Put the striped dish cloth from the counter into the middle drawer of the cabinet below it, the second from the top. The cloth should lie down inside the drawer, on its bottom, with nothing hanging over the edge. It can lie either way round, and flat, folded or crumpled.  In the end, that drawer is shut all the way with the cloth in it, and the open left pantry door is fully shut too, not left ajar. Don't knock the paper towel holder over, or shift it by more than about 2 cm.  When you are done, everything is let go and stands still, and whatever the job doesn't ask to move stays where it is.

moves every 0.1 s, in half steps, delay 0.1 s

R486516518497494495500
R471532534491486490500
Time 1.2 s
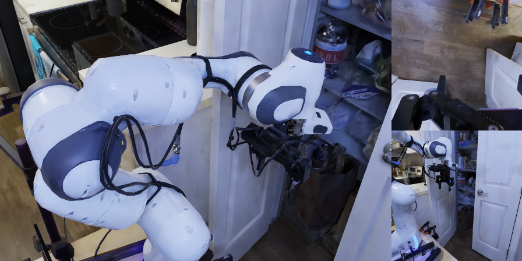C539 R548678424492600498430496571088e450591365

R458546554488480484500
R450554564486476479500
R448556565486476477500
R462538545491484482500
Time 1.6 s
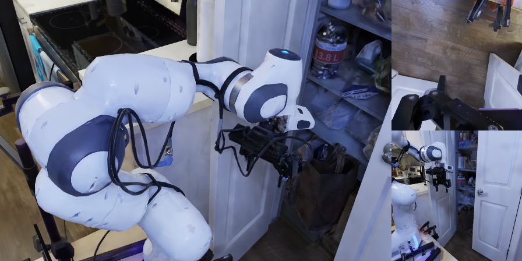C539 R542685431498600492423504563088e450591366

R465538542491484480500
R466538544491482480500
R460546553488480476500
R455552559485476475500
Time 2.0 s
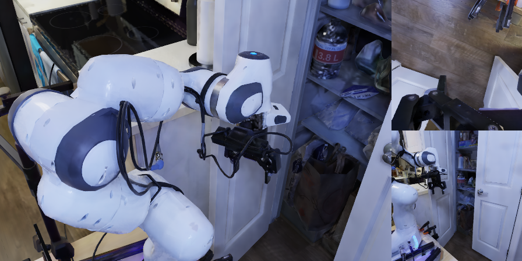C539 R535691438507599487417513555088e450591365

R454556563485476475500
R454558565486476477500
R468544547490484484500
R467544548490482484500
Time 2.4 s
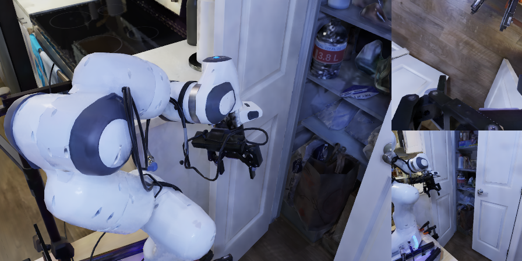C539 R528698447520596482413526543088e451590367

R466546552490482484500
R455552561489478482500
R461544551492482485500
R456544554493482487500
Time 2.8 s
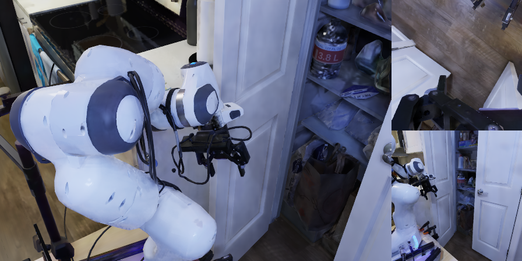C539 R522705453529593479412535532088e453588372

R453542559493482487500
R447546567494480485500
R454538557495484489500
R449542558496484491500
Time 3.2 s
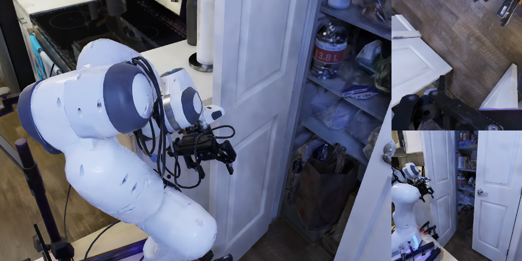C539 R515711459538590479412542522088e456586379

R447542559496482493500
R438548565498480490500
R452540553499486494500
R448542554501486496500
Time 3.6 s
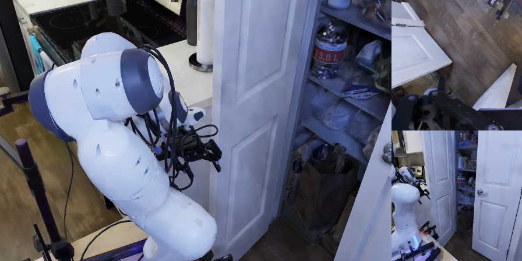C539 R507716466545587481413548512088e459585386

R444542555501484496500
R433544560501482496500
R442538550501486498500
R436538549504486501500
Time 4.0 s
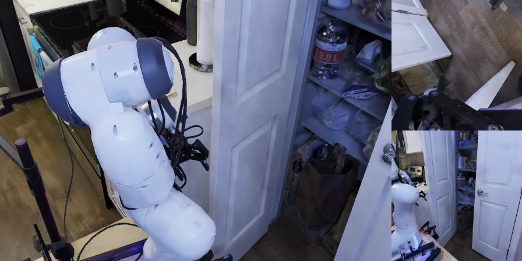C539 R499722472550585485414551503088e463584395

R434540550506486500500
R424542552506484500500
R436536543505488503500
R433538544505488505500
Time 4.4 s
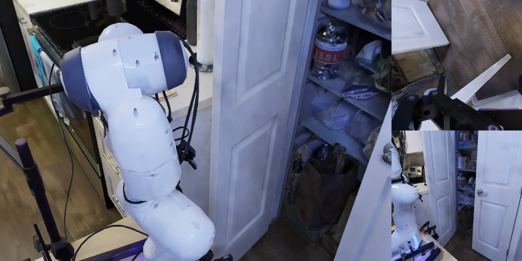C539 R490727477553584493415553496088e469584403

R433540544507486502500
R425544548508484500500
R437538536504488501500
R431540536504488501500
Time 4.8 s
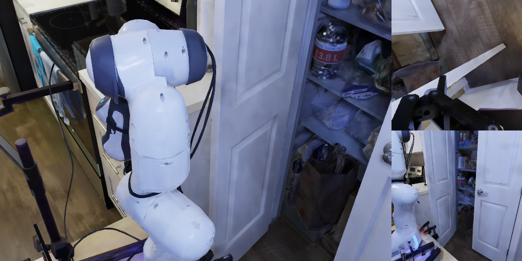C539 R481732482553585501416553491088e478585412

R428542541506486500500
R423546546510482500500
R437540536508488500500
R437544536508486500500
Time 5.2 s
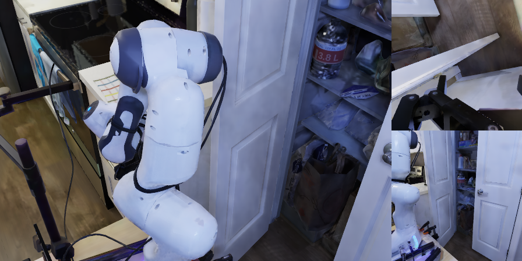C539 R470737487552585509417553485088e486590423

R436548543510484498500
R430552549512480497500
R444544539510486498500
R439548538510484500500
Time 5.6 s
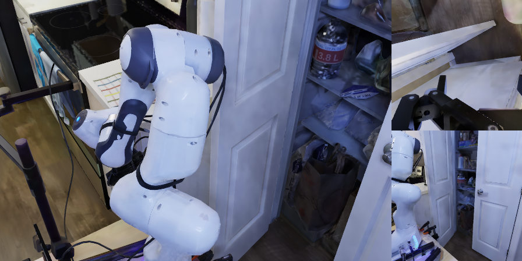C539 R461742492551584519419554479088e487595433

R438548542512482499500
R432554548516480498500
R444544539514486497500
R440548542514484497500
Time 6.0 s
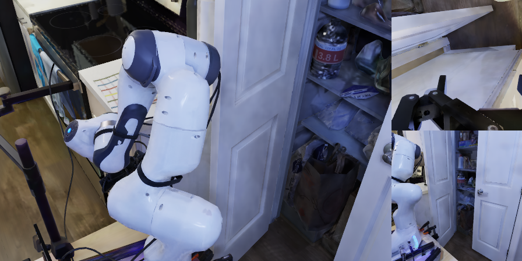C539 R452749496548583528421555474088e486602441

R437550547514482499500
R433556554518478498500
R447546544514484499500
R446550547514484499493
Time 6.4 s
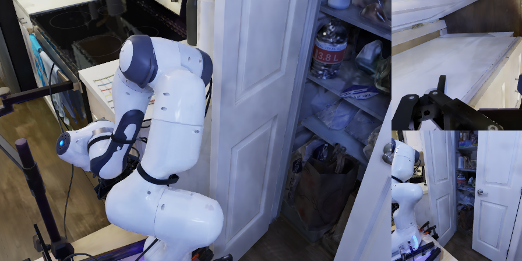C539 R443755501545581538424557469088e483609448

R443552551516484500493
R437556561518480500495
R450548548514486499500
R449550552514486499492
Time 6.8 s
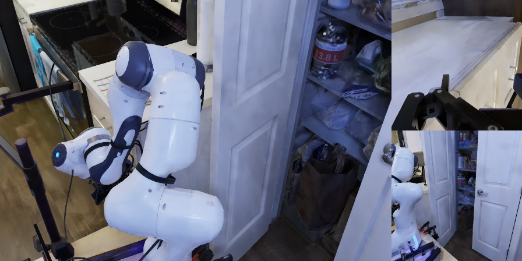C539 R435761507540578548427559465080e479616454

R447552559516484500492
R441556568518480500494
R454548555516486500500
R454552555516486500488
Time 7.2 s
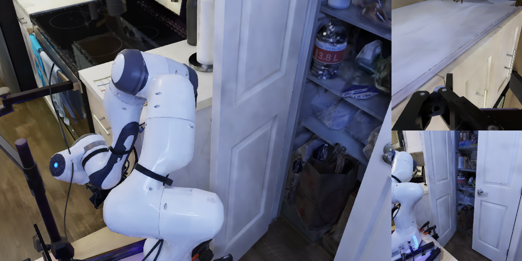C539 R428768513535575556430561462072e475624459

R452552562516486500488
R448556571518482500491
R459546560515488500500
R458550562515488500486
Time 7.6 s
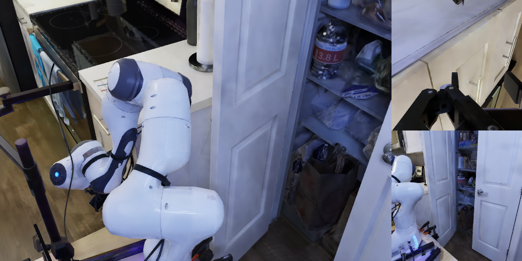C539 R421774520530571563433563460060e471632462

R455552567517486502486
R452554574517484502489
R460548562515488502500
R464546554513490503484
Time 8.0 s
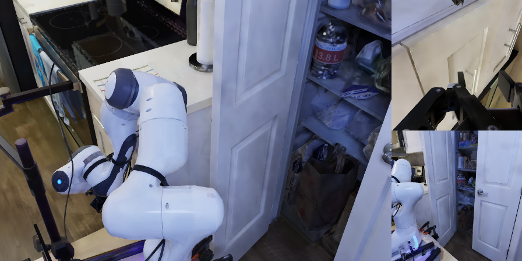C539 R416781528525567570436565460046e467640465

R467540549511490503484
R469534549509490502487
R472528544509490502500
R475524539507492502500
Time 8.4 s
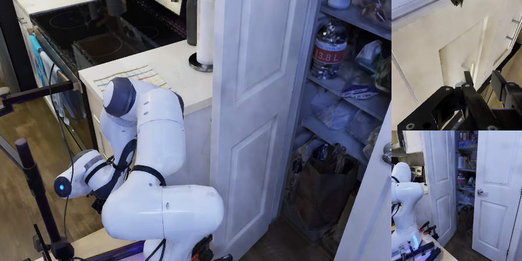C539 R413786534522564574437567460030e465647466

R477522533507492502500
R478520528505492503500
R480518528505494503500
R480516526505494503500
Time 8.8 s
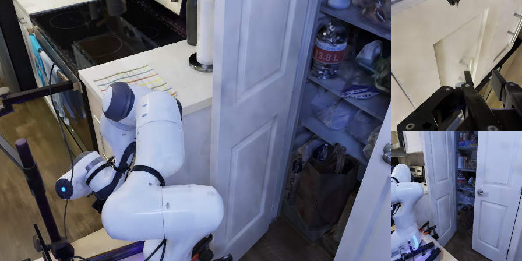C539 R411788537520563575438568460030e464651467

R482516525505494503500
R483514521504494501500
R486510518504494501500
R487508514
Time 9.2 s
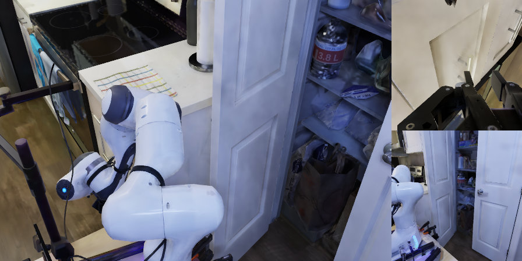C539 R410790539519562576438568460030e463653467

R488504511
R490504511
R490502511
R492502508
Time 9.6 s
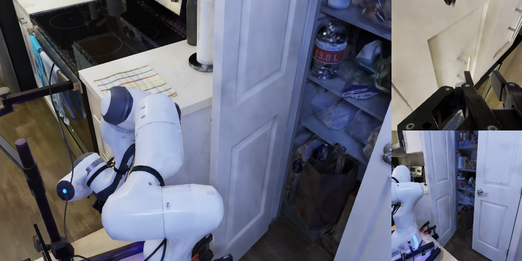C539 R409790540518561577439568460030e463654467

R495502505
R497502503
hold
hold
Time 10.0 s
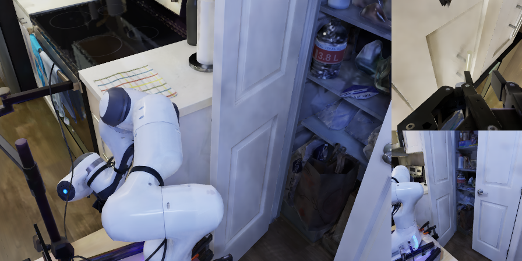C539 R408791541517561578439568460030e462655466

hold
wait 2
R504512517
R509524535
R512540557
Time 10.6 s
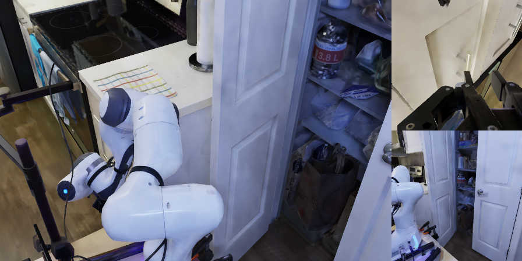C539 R408791542516561578439568460030e462656467

R516552572
R513552567
R512558571
R509560576
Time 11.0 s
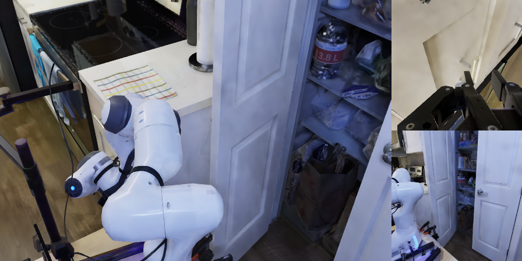C539 R411796551516560578437567461030e462662467

R506552566
R505546561
R503544555
R501538547
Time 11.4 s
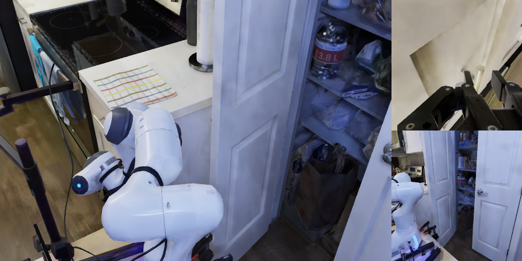C539 R413803559516561578437567460030e462672466

R503534545
R501524531e482544486
R501516520e483530490
R501508514499500496470
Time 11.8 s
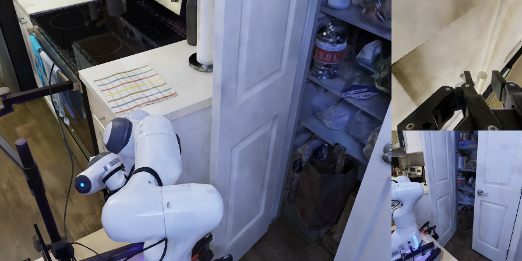C539 R413807564515561578438567460030e462679465

R502504510497504497470
R506502507498504499474
R505502503497502497484
R500500500500500500500
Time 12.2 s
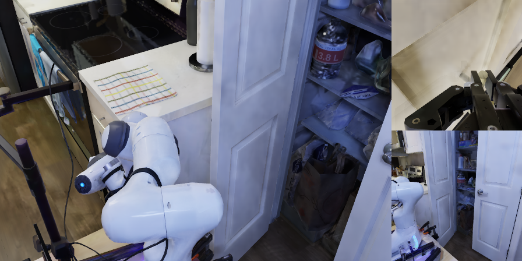C539 R413808565515560578438568460012e460681464

hold
hold
R500500500500500500514
R493500496500500500488
R485500491500500500488
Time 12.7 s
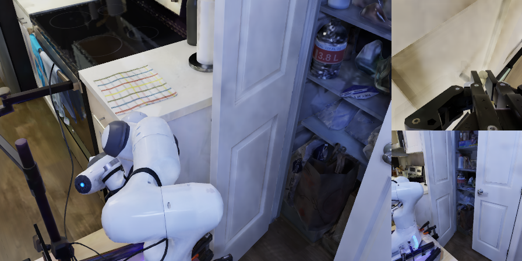C539 R413808565515560578438568460016e460681464

R465500476500500500481
R445502462500500500488
R420502446498500500488
R399502433499500502488e442490482
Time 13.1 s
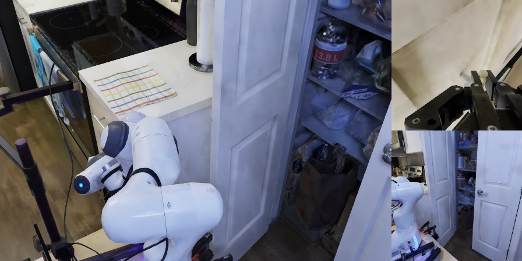C539 R412808564516560578438568461012e459681464

R393502428e440490482
R386502423496496507490
R384502422494496510490
R386502423493496512490
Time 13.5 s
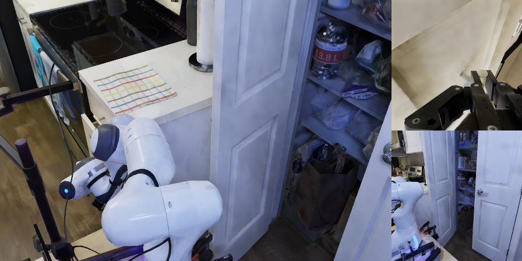C539 R401808557518560578438569461012e452681462

R413502441493496512490
R416502443493496512490e463492484
R416502443493498512490e460494481
R410502438493500512490
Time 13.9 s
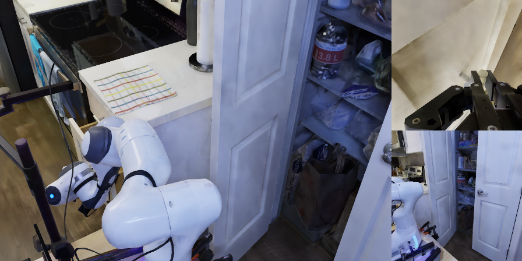C539 R389808550515562577437567459012e447680459

R427502448495498512490
R420502444495498512490
R416502443495500512490
R415502441493500512490
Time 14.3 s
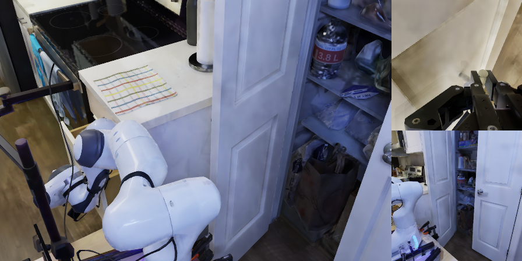C539 R379807544513563577436564458012e442680457

R427502448494502510490
R430504452494502510490e465504476
R440504457494502510490e465504476
R447504462496502507490
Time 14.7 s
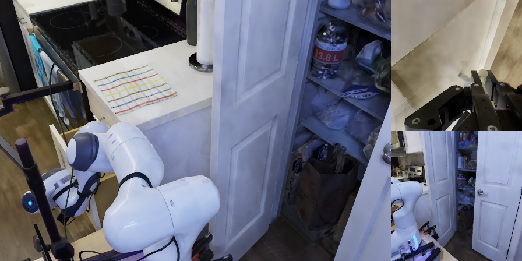C539 R370807538510565575434561456012e438681454

R454504466496502507490
R460504471496502507490
R467504475496502507490
R472504478496502507490
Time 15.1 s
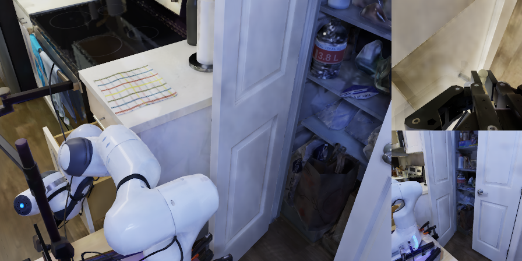C539 R365807534509566575434560456012e434681452

R472504480496502507490
R472504478496502507490e482500486
R469504477496502507490e480500484
R472504478497500505490
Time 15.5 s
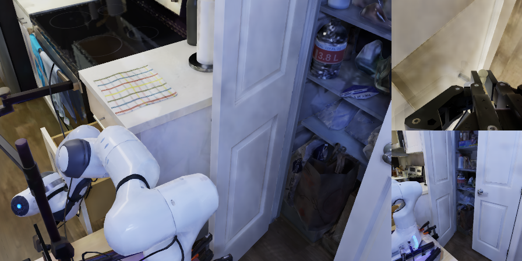C539 R363807533510566574433559456012e433682451

R477504481497500505490
R482504484497498505490
R487504489
R491504490
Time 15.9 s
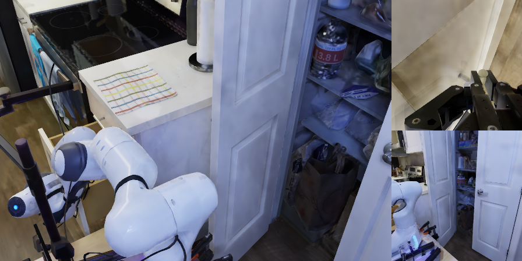C539 R361807532509566574433559456012e431682449

R492504492
R492504492
R492504492
R492504492497500505514
R492504492497500505514
R492504492497500505514
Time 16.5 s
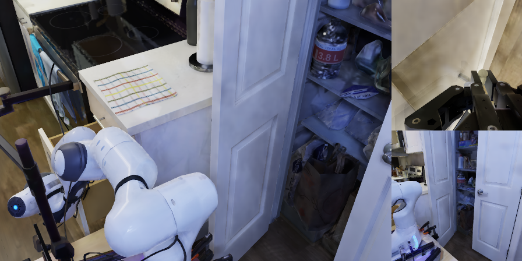C539 R360807531509567574433559455017e431682449

R499502494499502502505
R505504497
R508502498
R508502498
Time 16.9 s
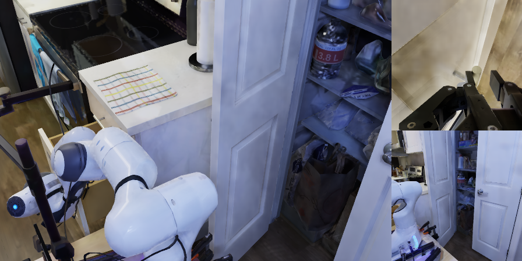C539 R359808531507567574432557454026e431682449

R506502499
R503500497
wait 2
R502490485
R506482474
R503456448493492498500
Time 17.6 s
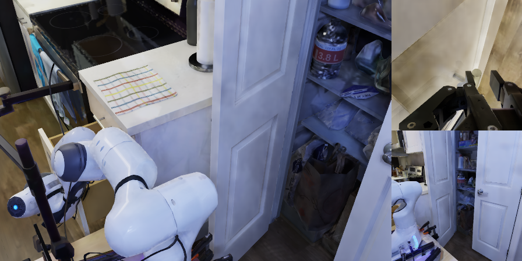C539 R359808530508568573431557455026e431681449

R501432421486482495500
R497410404478472493500
R496394394469464493500
R516380399467458490500
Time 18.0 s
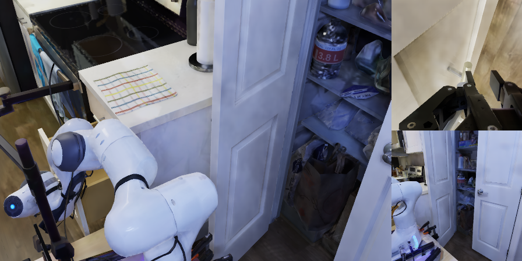C539 R357803522503571570435555447026e431671451

R536372406464456488500
R566364418464454488500
R586360423466452488500
R576390442475464490500
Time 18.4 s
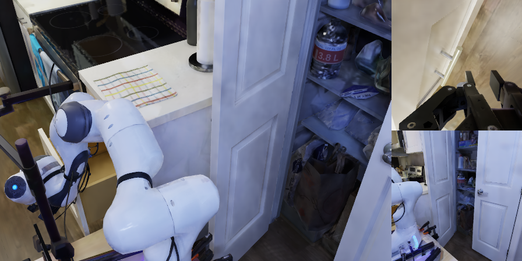C539 R358788512493582557448546428026e438651455

R588390447479464491500
R592390448480464493500
R604382453480462493500
R616370463482462494500
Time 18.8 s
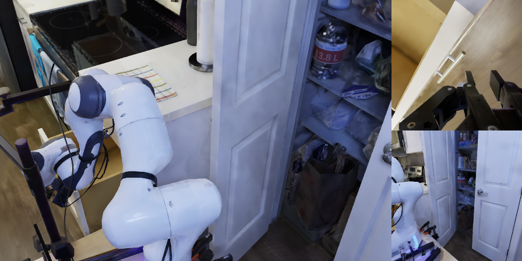C539 R368775507486588545461537416026e449634456

R592396473488470495500
R594394479492474494500
R592394481492474494500
R597384490495476495506
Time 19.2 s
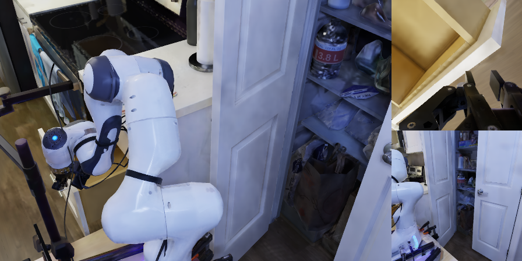C539 R382761506482591537471531409026e461619453

R608374502497478495506
R615370515501482496509
R616370518503484495500
R613374521505486495509
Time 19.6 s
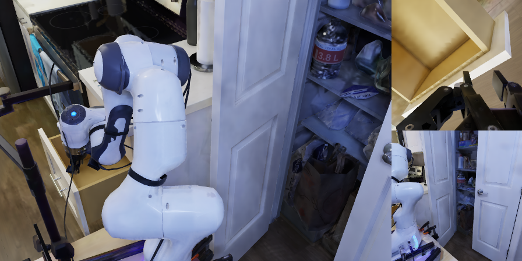C539 R396746511480592533476528407035e471608446

R607380523507488494505
R605384525508490492509
R601386526508490492505
R602390528508490492509
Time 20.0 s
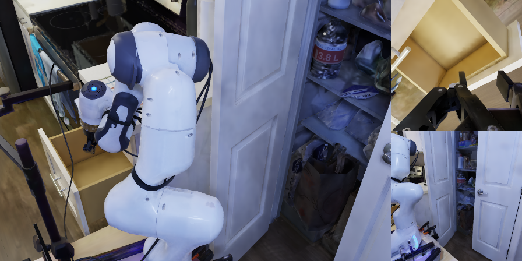C539 R411729520479591535476530408045e481598436

R605394531508490490505
R608404537507486486509
R608410543504482484505
R594430545500478482509
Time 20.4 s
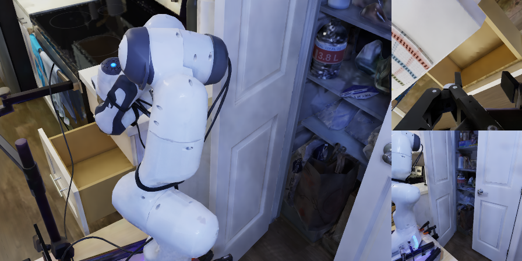C539 R425712529479590538476533409056e489592426

R580444546496474483505e545498481
R562452550494470483505e546508501
R532466535493474489500
R527474543491468490500
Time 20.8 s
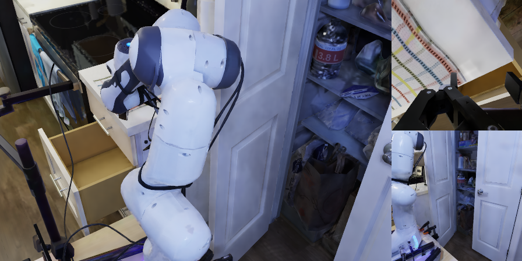C539 R440704536484592536486534407063e495590422

R530482552486462487500
R527486551487464489500
R526494562484460487507
R523506568482454486507
